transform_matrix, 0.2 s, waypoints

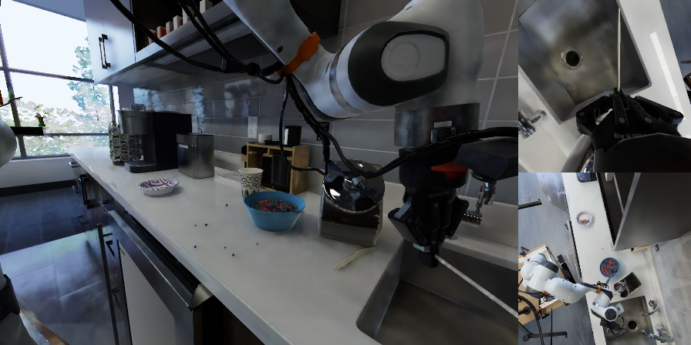R 361 -540 244, 2 -14 -99, -72 69 -11, 5. Camera -8 -443 433, 86 45 -23, 47 -88 3
matrix: -0.699 -0.715 0.017 0.361 -0.709 0.690 -0.144 -0.540 0.092 -0.113 -0.989 0.244; gripper: 0.005

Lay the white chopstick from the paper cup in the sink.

matrix: -0.563 -0.822 -0.081 0.348 -0.802 0.567 -0.185 -0.590 0.198 -0.040 -0.979 0.193; gripper: 0.000
